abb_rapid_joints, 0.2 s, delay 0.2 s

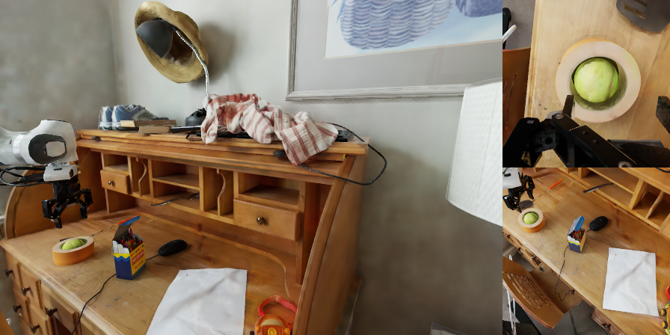R joints 29 20 4 -123 -3 145 107, 486 312 122, 2 2 -100, 96 29 2, 82. Camera 246 -671 478, 77 61 -20, 63 -78 0
MoveAbsJ [28.9,20.4,3.5,-122.9,-3.1,145.1,106.9], vmax, fine, tool0;
g_MoveTo 81.6;

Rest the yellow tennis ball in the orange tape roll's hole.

MoveAbsJ [28.9,17.1,3.7,-123.1,-2.8,140.5,106.9], vmax, fine, tool0;
g_MoveTo 81.7;
